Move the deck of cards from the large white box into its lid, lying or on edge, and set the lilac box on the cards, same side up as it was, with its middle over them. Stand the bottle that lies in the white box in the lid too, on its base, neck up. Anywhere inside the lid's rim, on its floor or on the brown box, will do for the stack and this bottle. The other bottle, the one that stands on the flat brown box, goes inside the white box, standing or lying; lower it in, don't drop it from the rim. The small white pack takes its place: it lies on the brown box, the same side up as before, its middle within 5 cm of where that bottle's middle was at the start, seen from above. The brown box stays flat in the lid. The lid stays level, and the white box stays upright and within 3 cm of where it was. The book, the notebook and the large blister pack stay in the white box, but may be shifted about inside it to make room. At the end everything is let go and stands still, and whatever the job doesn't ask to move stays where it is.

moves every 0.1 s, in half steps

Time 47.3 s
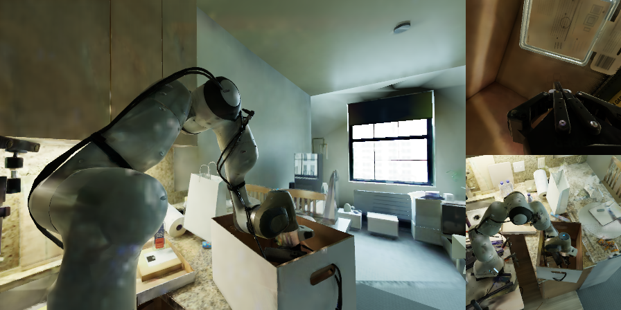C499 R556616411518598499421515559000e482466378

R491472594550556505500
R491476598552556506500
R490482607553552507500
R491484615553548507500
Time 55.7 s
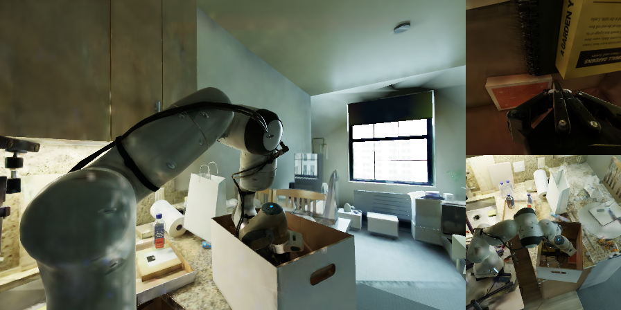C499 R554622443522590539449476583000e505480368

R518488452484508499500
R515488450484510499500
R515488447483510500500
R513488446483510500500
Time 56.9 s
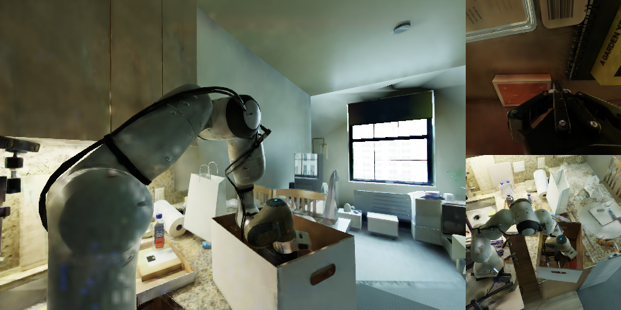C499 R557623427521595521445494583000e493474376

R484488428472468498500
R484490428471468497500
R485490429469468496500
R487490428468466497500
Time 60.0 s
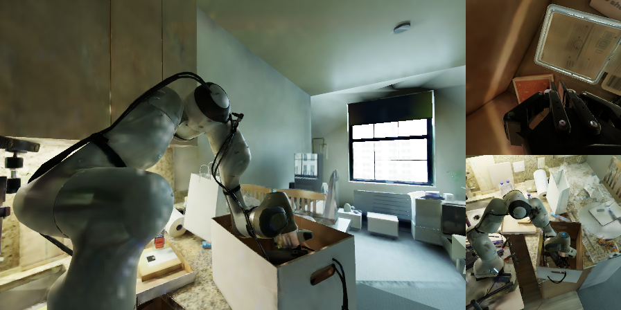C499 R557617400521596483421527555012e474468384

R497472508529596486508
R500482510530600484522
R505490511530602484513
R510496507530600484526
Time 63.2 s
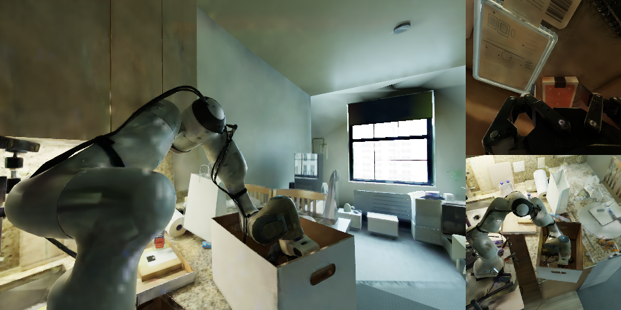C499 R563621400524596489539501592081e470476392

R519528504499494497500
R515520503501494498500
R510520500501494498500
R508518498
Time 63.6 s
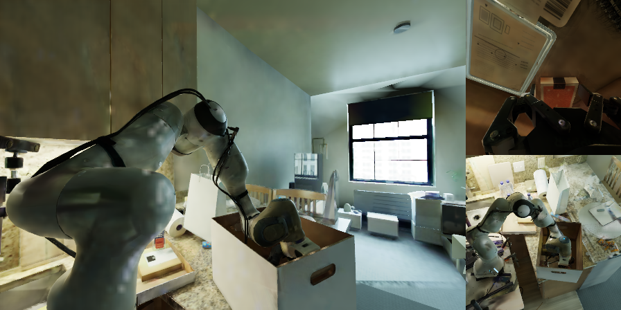C499 R563622400525596489538501592081e472478392

R510514500501494498500
R509510501501494498500
R509508501
R507504500
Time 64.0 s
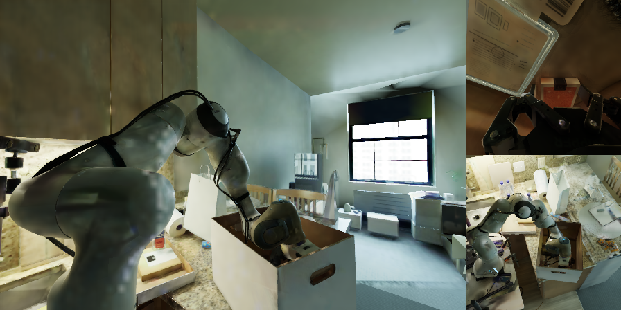C499 R564624400525596490537500593081e473479392

R504502501
hold
hold
hold
hold
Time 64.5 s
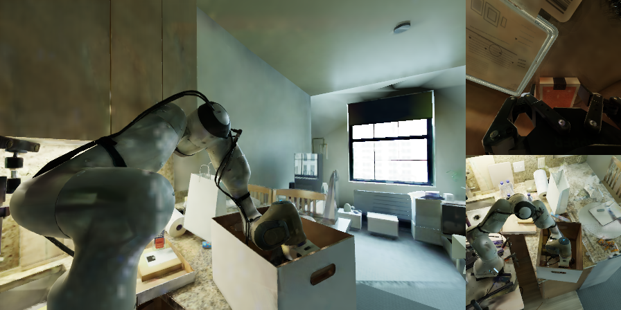C499 R565624400526596490536500593081e474479392

R497498501500500500460
R498498499500500500460
R498498499500500500460
R498498499500500500460
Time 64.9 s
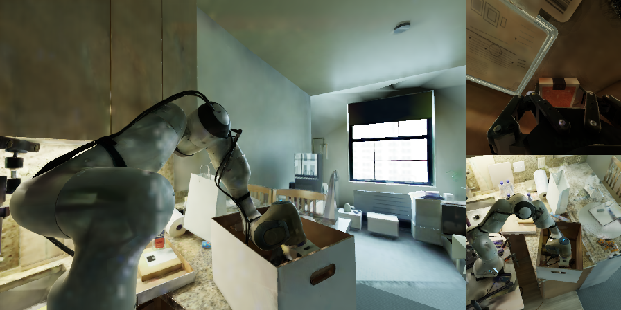C499 R565624400526596490536500593067e474479392

R498498499500500500460
R498498499500500500460
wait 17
R494474501
R490448500
R482424502502498501490
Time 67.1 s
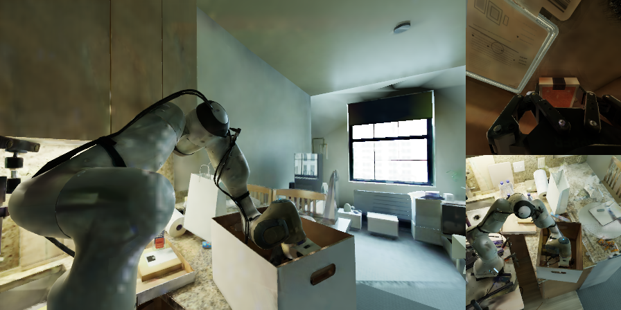C499 R565622400527596490536500593067e472477391

R471410504505496503490
R441398508514486512490
R416390510522478520490
R397382512529470525490
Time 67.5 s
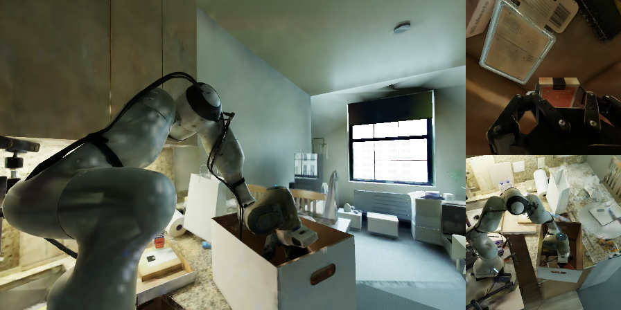C499 R559610402525597496529496596067e468465384

R388372518535466527490
R396360528536462525490
R406350535533460523490
R429334546524456519490
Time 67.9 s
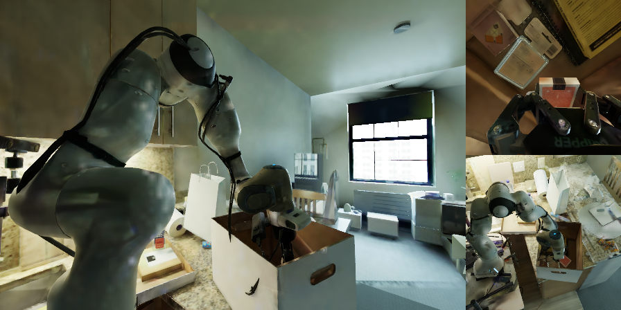C499 R545592405513598514512484598067e466447363

R449322553514452515490
R471316560506454509490
R485314565501456506490
R484326579497460501490
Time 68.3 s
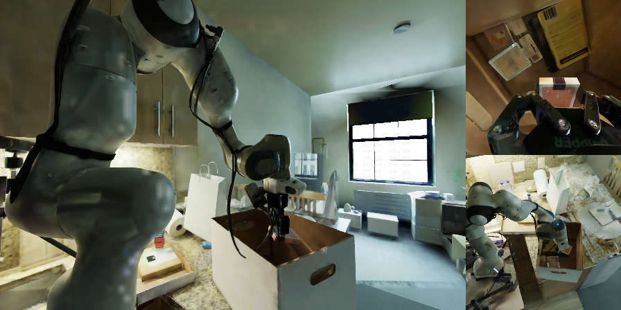C499 R538567415502598522486479597067e461438341

R485336592492464497490
R471370613490474490490
R454400634485480487490
R436440646482490483490
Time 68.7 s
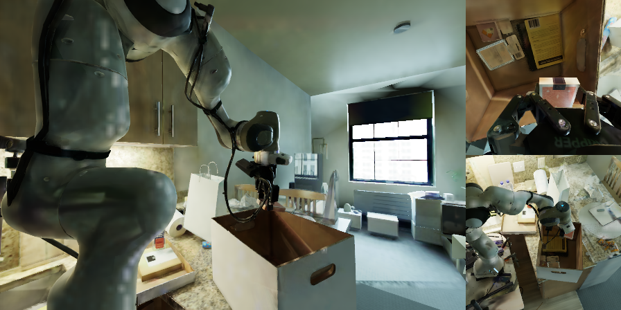C499 R529547432500598521469480593067e458436335

R427468652482498480490
R429490650481504478490
R431502649481506478490
R419518631481506478490
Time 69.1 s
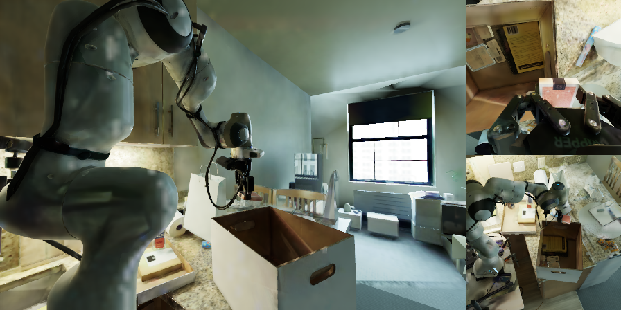C499 R511545453505598517464486592067e455437344

R408528616484508477490
R393546577488510479490
R381556547489510480490
R377566517492510483490
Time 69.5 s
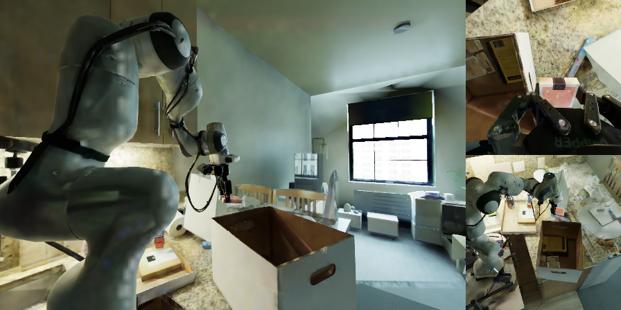C499 R489552464511599511464494593067e451440352

R375570499497510483490
R373576488500512486490
R370578484501512484490
R369576483503510485490
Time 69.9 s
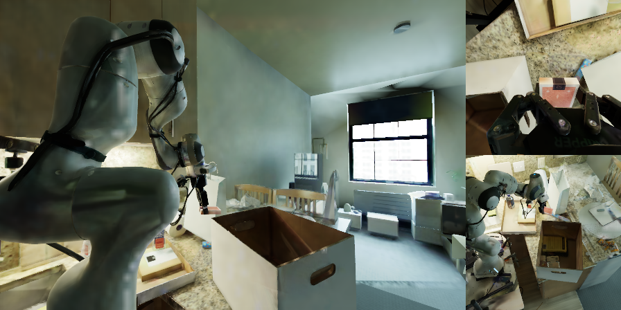C499 R465564461516598509467497594067e446440354

R365576488502510487490
R365578492502508487490
R365580495502508487490
R365584499503510485490
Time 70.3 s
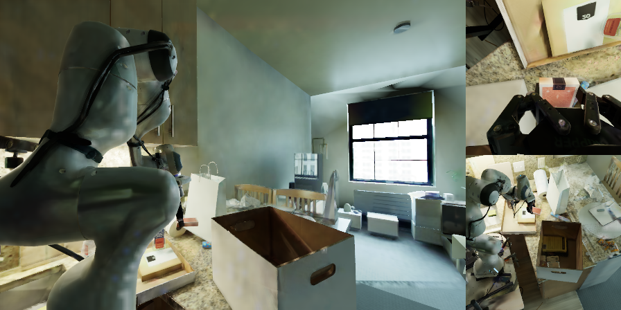C499 R440576455519598507468499595067e440442357

R364586501503510485490
R368592504505508486490
R373598512505508486490
R405606522505508489490
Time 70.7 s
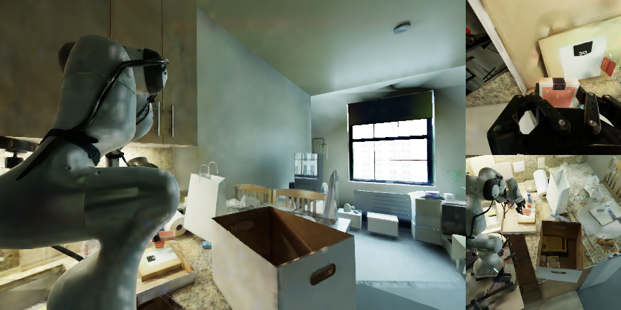C499 R417589450522597506470501595067e431446364

R435616528505508489490
R473624535506506492490
R497630539506506492490
R510610538506504492490
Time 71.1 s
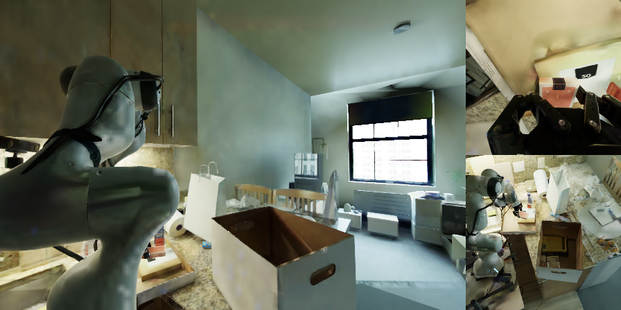C499 R410606449523597505471502596067e424455374

R513588538506504492490
R513564538507504493490
R509548536507504493490
R509530533507504493490
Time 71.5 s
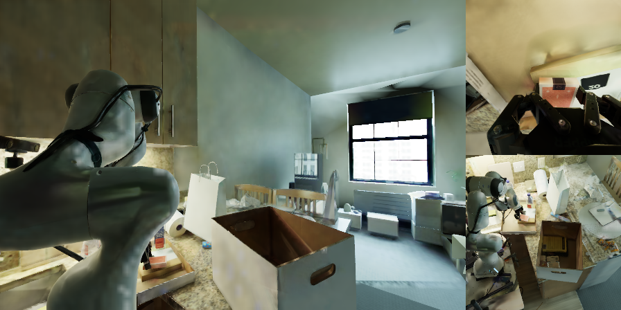C499 R411615450524597505472502596067e421461380

R508518530507504493490
R508510530507504493490
R510508528507504493490
R508508527506502495490
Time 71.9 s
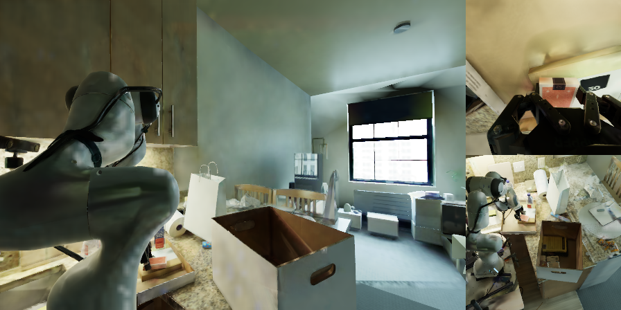C499 R410616451524597506472502596067e420462380

R509508526506502495490
R509510523506504495490
R507510515503504495490
R504508508
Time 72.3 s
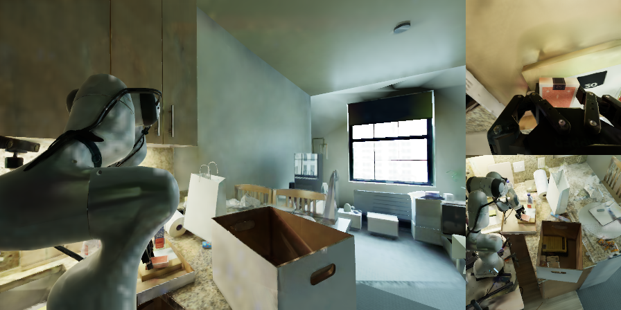C499 R412617454526596508473500596067e420464382

hold
hold
R499496497
R501496496
R501496496
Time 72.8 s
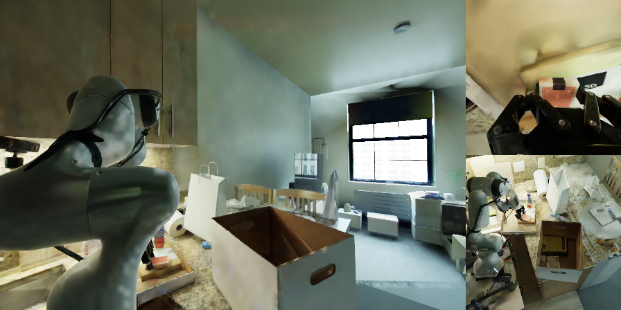C499 R411618454527596508473500596067e419465382

R502496497
R502496497
R502496497
R501496498
R501496498
R501496498
R501496498
R501496498
R501496498
R499496497
R499496497
R499496497499500502515
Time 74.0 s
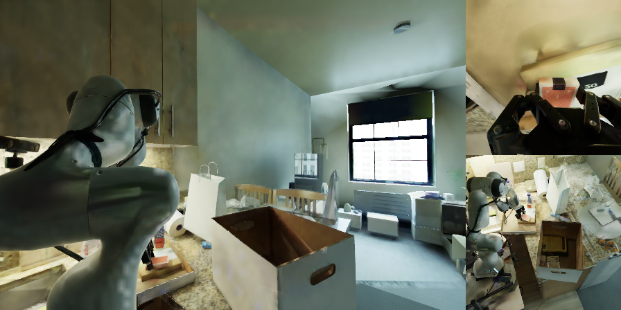C499 R412618454527596508473500596067e419464382

R499496497499500502515
R499498497499500502515
R499500497499500502509
R501502496
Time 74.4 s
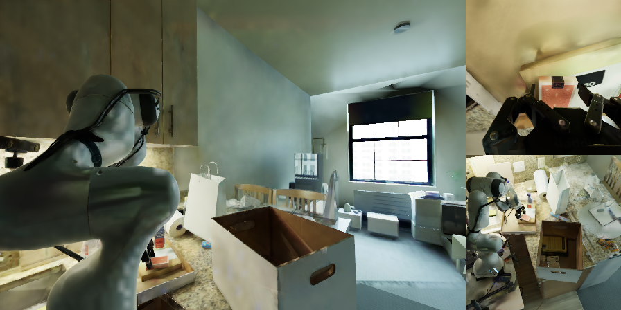C499 R412617454527596508473500596081e420464382

R499504494
R501504496
R499504497
hold
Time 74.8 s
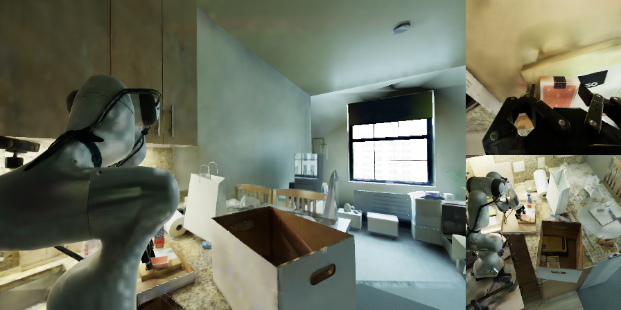C499 R412617454527596507473500596081e420464382

hold
hold
R491472499
R487444498
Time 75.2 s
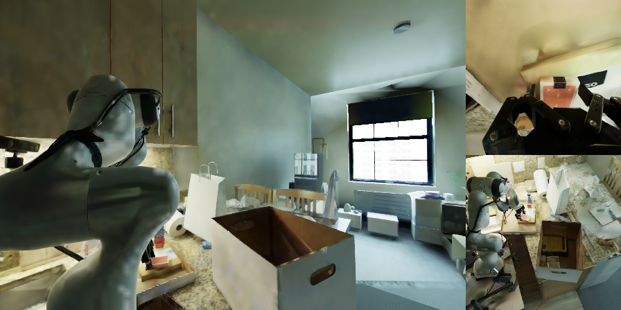C499 R411616454527596507473500596081e421463381

R499414497498498506500
R516396494496500509500
R559380495492500522500
R597370496488502531500
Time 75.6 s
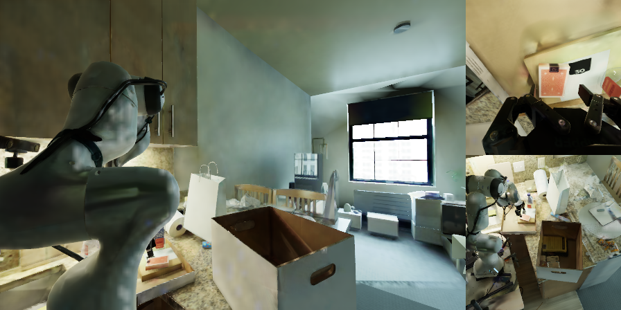C499 R414602455520598506473500596081e427455375

R625368498486500534500
R639368499488500535500
R639376499490498529500
R633388501490498525500
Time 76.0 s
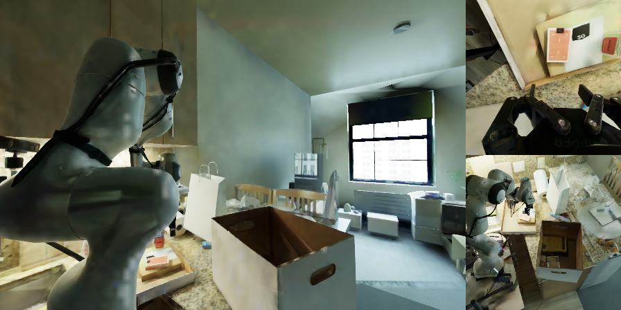C499 R437583456504600499473502596081e442445365

R630402505492496519500
R630412512494494513500
R636418521494494508500
R642420527495494507500
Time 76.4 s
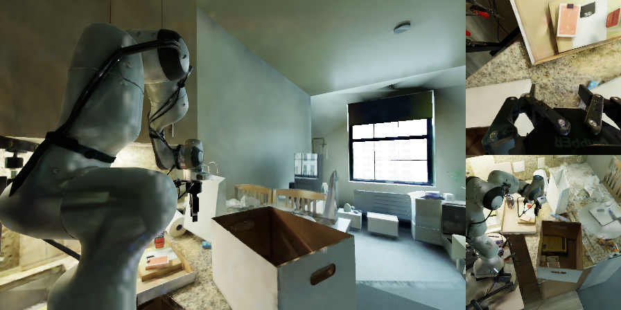C499 R460568456499600496470504595081e449441357

R647420530495492507500
R650420533495492507500
R652420534495492507500
R653422532495494507500
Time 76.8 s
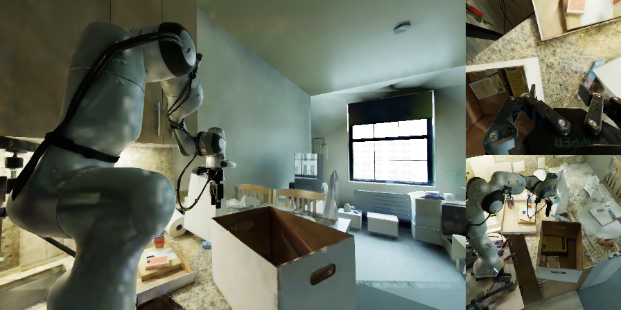C499 R484555457498600494466505594081e454441356

R653436513494492508500
R655452497493492510500
R644480460492490512500
R635500430490490515500
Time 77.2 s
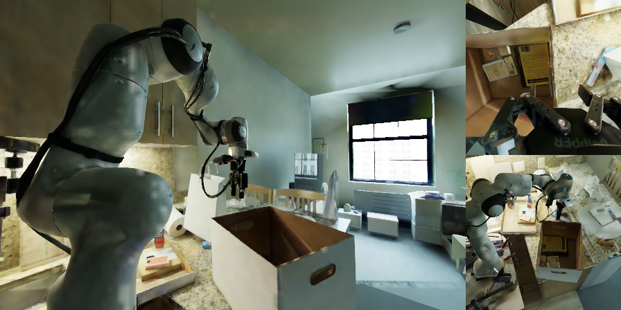C499 R507546450495599490462507592081e459442355

R617518403490490515500
R604526387489492516500
R591536378490492518500
R581544369490492518500
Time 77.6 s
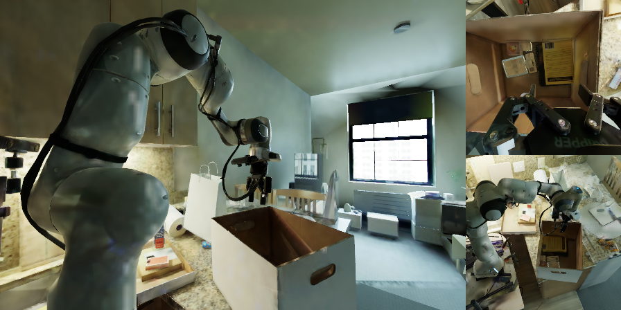C499 R525549431488598483457510590081e463442353

R564562372492494519500
R551576377492494519500
R529596391493496517500
R517612405491496516500
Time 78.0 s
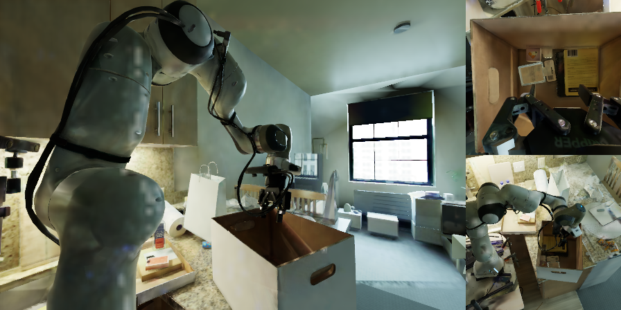C499 R532559409480595477453511588081e467442351

R512626416493498514500
R512636423493498514500
R513638424493498514500
R516640424494500515500
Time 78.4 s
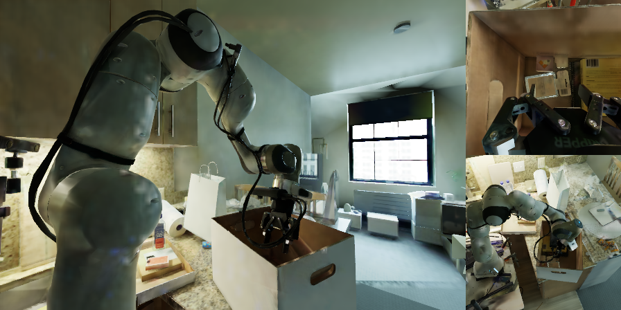C499 R532577394472592472450511586081e473445354

R513628439495500511500
R511616452497500508500
R506602473
R502594487
